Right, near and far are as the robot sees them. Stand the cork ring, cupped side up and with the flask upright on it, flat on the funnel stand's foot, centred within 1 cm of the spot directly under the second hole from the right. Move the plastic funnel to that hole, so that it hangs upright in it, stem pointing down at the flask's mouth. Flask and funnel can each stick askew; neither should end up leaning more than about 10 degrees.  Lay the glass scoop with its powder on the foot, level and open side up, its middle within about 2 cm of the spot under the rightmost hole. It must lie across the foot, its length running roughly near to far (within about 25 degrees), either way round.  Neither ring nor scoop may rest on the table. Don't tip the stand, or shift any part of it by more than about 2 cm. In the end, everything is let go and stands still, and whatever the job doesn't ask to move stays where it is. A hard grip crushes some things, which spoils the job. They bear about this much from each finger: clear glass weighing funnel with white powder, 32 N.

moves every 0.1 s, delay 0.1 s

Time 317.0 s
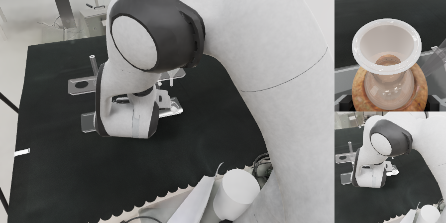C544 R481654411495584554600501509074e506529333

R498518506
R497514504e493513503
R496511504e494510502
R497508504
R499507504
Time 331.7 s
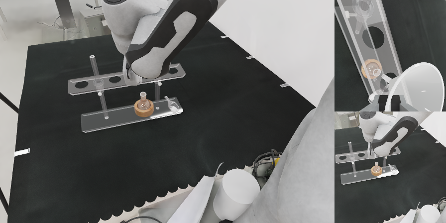C544 R478604409503589545503454589003e547496318

R506517500
R506512500
R506511500
R506508499
R506507499
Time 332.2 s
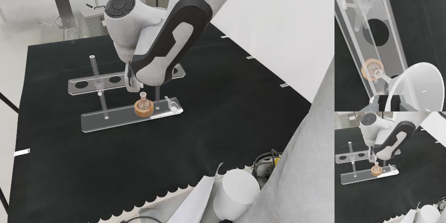C544 R478609410503589546504454589003e544498320

R505505498
R505504498
R505504498
R505504498
R505504498
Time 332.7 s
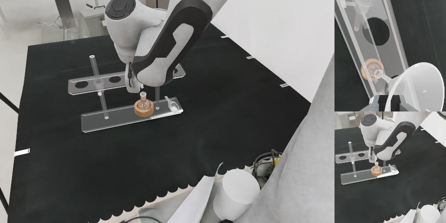C544 R479609410503589546504454589003e543498320

R505504498
R504503498
R502501499
hold
hold
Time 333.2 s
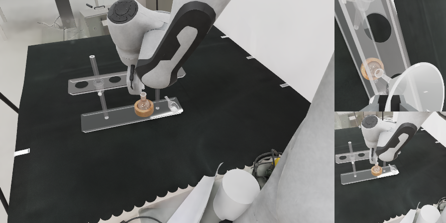C544 R480610410503588547504453588003e543498321

hold
hold
hold
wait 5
R501499499500500500531
R501499499500500500531
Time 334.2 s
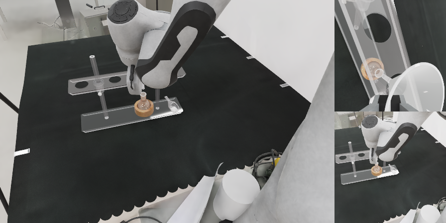C544 R480610410503588547504453588012e544498321

R501499499500500500521
R499498500
R499497500
R499497500
R499498500
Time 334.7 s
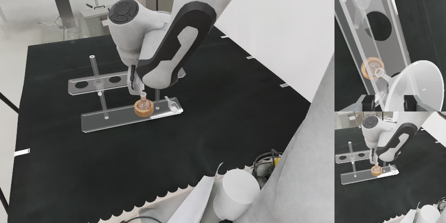C544 R480610410503588547504453588033e544498321

hold
hold
R500498498
R500495497
R500488493
R500481489
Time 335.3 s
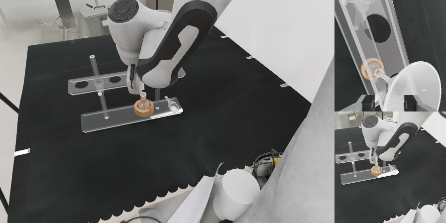C544 R479609409502588547504453588033e545497319

R500475485
R501471482
R501475484
R502481485
R503490489497500498500
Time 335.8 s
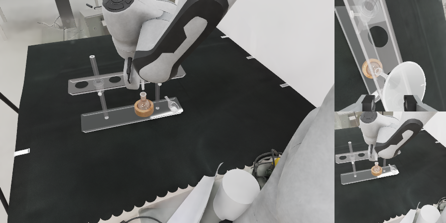C544 R479600406502587549504451587033e550495315

R503496493497500498500
R502500495497500498500
R501502496497500499500
R500502497497499499500
R500502497497499499500
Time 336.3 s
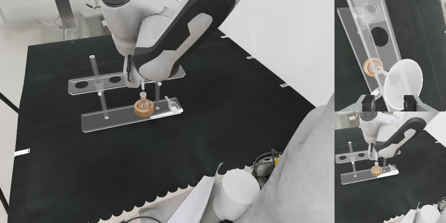C544 R479598404503587548504452587033e552494314

R500501498
hold
hold
hold
hold
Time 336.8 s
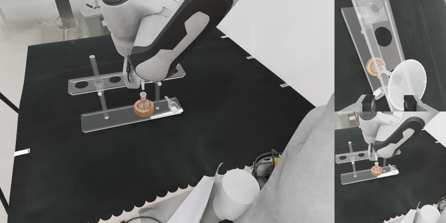C544 R479599403503589546503453588033e552494314

hold
hold
hold
hold
hold
